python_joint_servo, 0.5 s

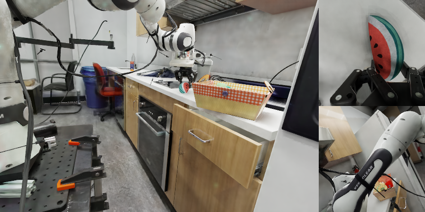R joints 21 53 9 -64 -5 130 -10, 739 376 234, 18 15 -97, -62 78 0, 56. Camera 222 -464 378, 37 89 -28, 93 -37 6
arm.servo_j([0.363, 0.933, 0.152, -1.114, -0.089, 2.273, -0.178])
arm.gripper.move(0.056)

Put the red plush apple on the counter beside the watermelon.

arm.servo_j([0.373, 0.930, 0.147, -1.128, -0.090, 2.314, -0.142])
arm.gripper.move(0.088)
